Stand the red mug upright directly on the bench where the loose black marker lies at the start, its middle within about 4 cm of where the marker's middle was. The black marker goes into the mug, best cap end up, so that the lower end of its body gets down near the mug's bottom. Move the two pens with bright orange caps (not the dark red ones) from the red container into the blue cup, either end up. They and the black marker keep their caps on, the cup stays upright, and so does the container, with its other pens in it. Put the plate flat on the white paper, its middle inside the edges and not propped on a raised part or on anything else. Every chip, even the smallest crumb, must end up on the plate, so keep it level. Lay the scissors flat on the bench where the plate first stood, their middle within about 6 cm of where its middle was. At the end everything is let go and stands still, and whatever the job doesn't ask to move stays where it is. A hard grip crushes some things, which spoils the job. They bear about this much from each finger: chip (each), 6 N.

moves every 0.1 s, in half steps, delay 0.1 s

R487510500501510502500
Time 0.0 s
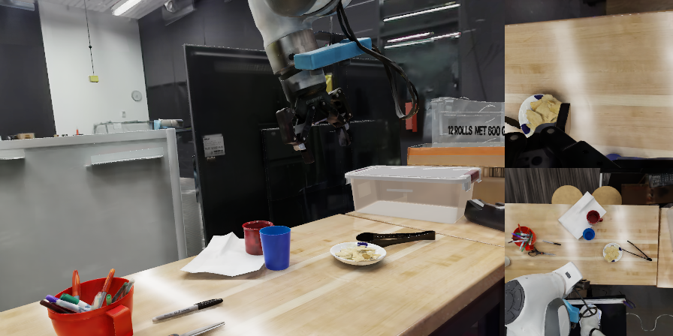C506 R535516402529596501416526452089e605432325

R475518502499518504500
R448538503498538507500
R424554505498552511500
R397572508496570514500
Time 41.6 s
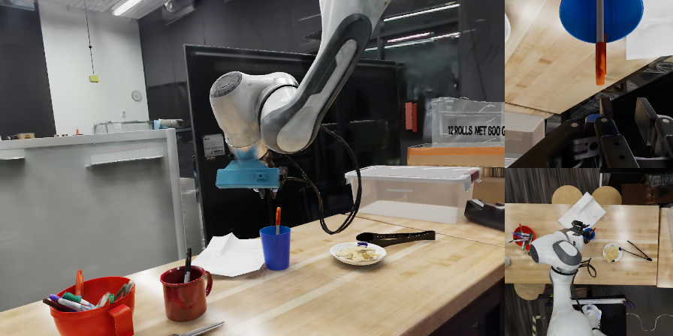C506 R505541462520575563405498532026e576436363

R345516402472468493500
R341526407472468493500
R336532413471468491500
R333534416471468491500
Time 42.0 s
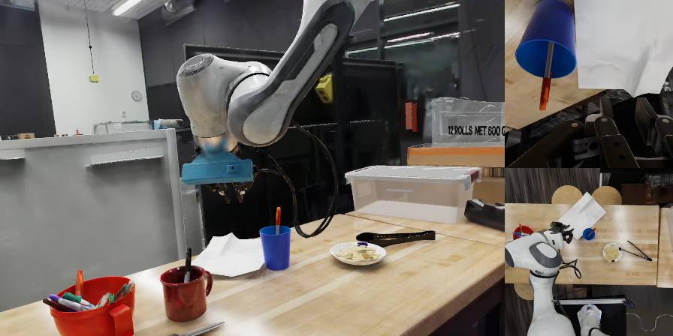C506 R482541447509581557401501514026e572437362

R331536415470466492500
R328536414470466492500
R328536414470466492500
R327536412470466492500
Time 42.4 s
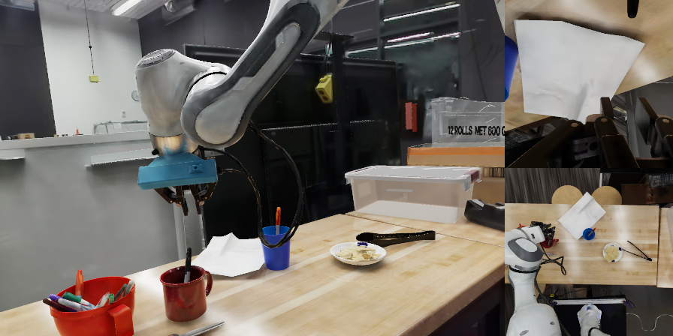C506 R459544433500587549400503494026e562442365

R327538410470466492500
R329540411470466492500
R329540411470468492500
R343538419470470493500
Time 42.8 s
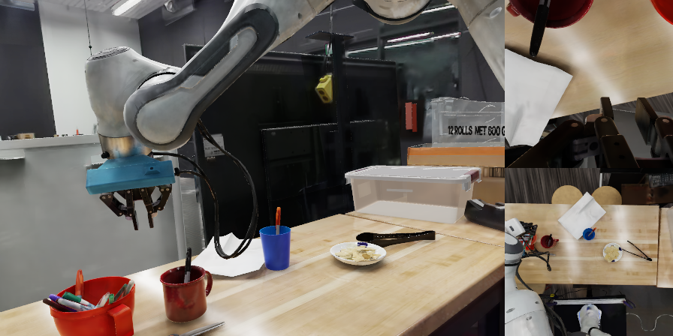C506 R435547420493592539403502476026e551451369

R356538427470474493500
R382534442474478492500
R401532452477482493500
R428528464481488494500
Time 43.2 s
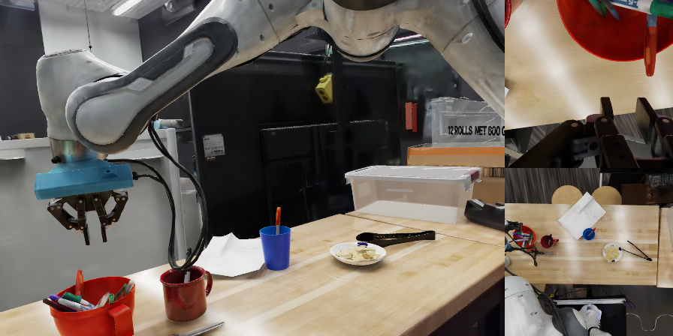C506 R417549410489595530407501463026e541461371

R448524474483492493500
R470520481485496495500
R483516487487498494500
R492516488487500494500
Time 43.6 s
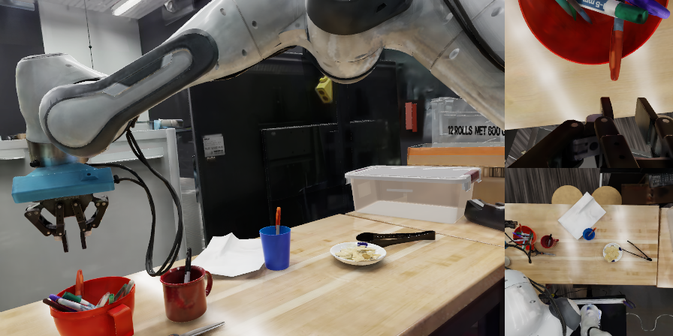C506 R411551408488595527409500460026e536467371

R498514488489500493500
R500516487489500493500
R501516485489500493500
R498514488490500495500
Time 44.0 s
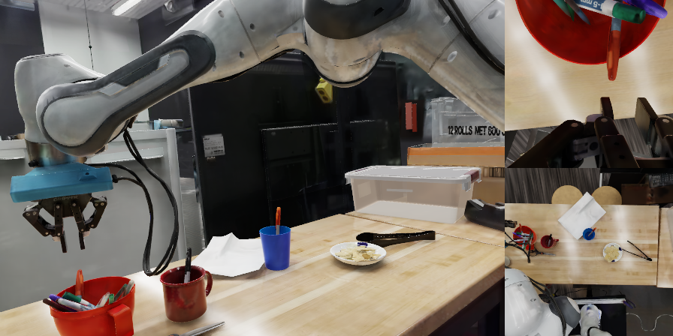C506 R411551408489596525409500459026e535468372

R498510494495500498500
R497504499
hold
hold
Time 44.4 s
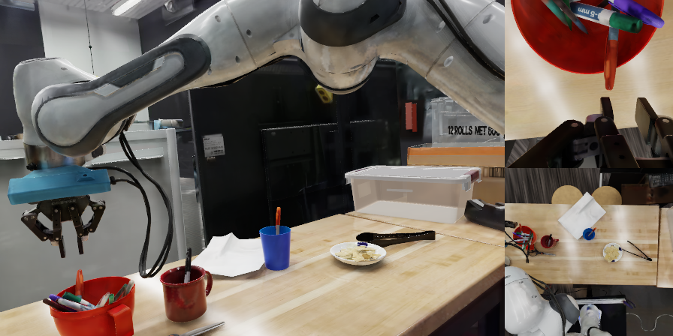C506 R411553407490597522409500459026e534470372

hold
hold
hold
hold
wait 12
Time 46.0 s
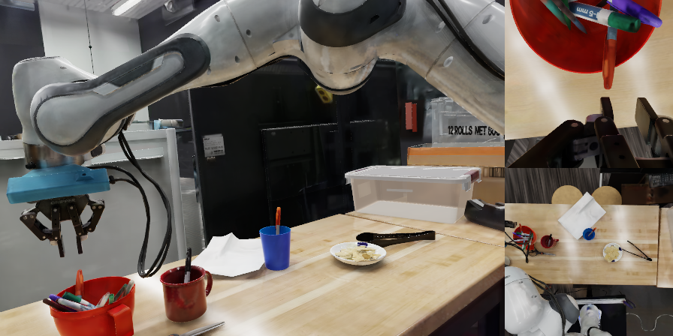C506 R411552407490597522409500459026e534470372

hold
hold
hold
hold
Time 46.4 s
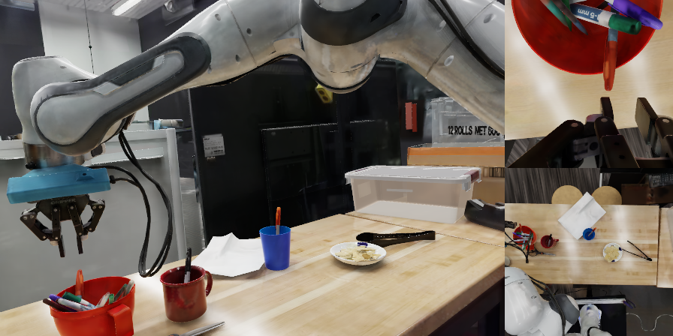C506 R411552406491597522409501459026e534470372

hold
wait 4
R505512496500510500500
R510522492500518500500
R511538490500516500500
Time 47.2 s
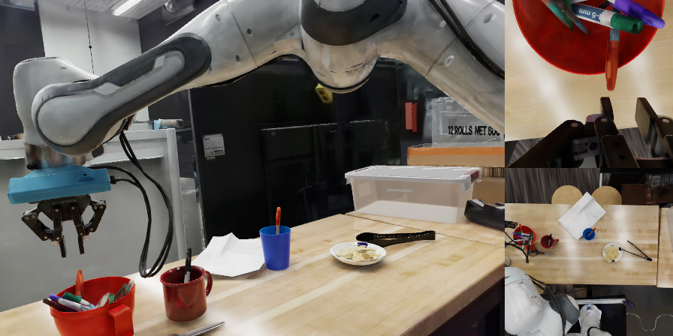C506 R412553407491597522407500462026e534470372

R509548490500512500500
R502554493
R496558495
R492554496
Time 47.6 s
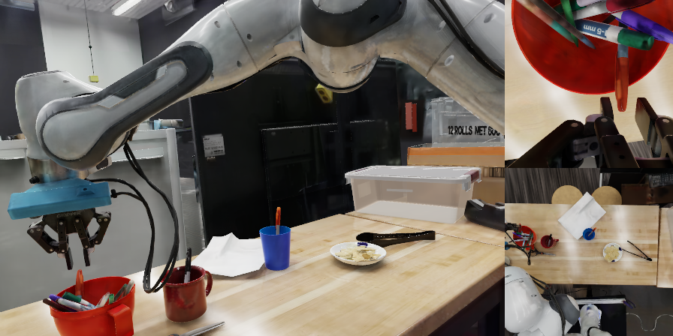C506 R414560406494597522406501467026e534470372

R489548498
R484534497
R482522498
R482512498
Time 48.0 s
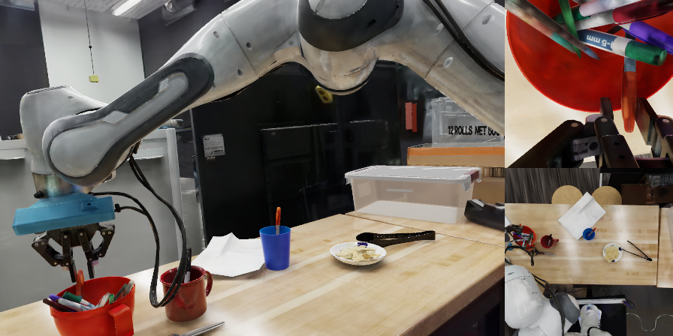C506 R415565405494597522405501468026e534471372

R483510500
R483510500
R483510500
R487508500
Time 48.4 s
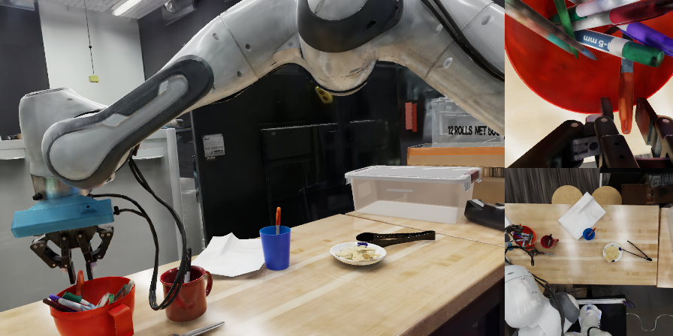C506 R414566405493597522405501467026e533472372

R488504502
R491500505501500502474
R495496504501500502474
R497496503500500500477
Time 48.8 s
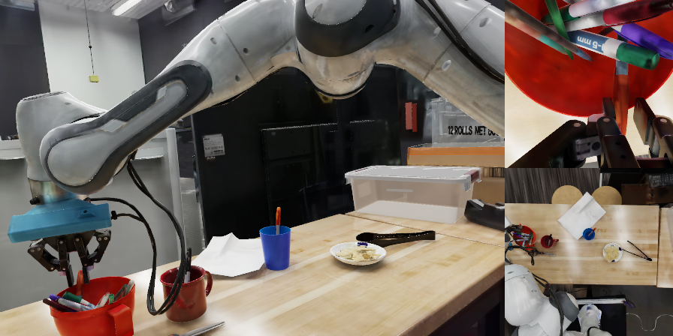C506 R413566405492597523406500467014e533473372

R500498500500500500486
R502500499500500500489
R502500499499500498489
R504500499499500498489
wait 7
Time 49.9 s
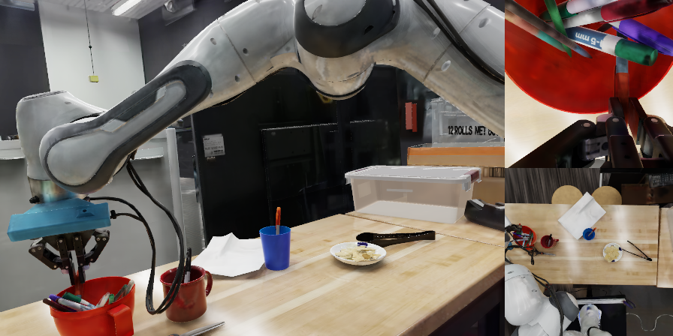C506 R413566406492597523405500467012e532473372

hold
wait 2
R494484513
R490468527
R480444547498492505490
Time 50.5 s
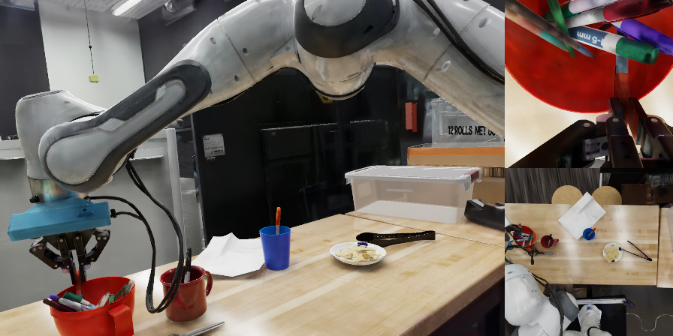C506 R413565407493597524405501468012e532473373

R475428562495486510490
R472424567492484513490
R475424568490484514490
R477434555490486514490
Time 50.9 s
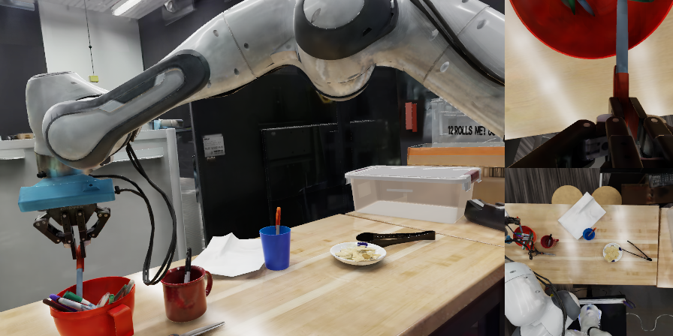C506 R409554417487596523407497462012e533473374

R479444543489486512490
R486454532491490510490
R490458527493492509490
R521454524498504505490
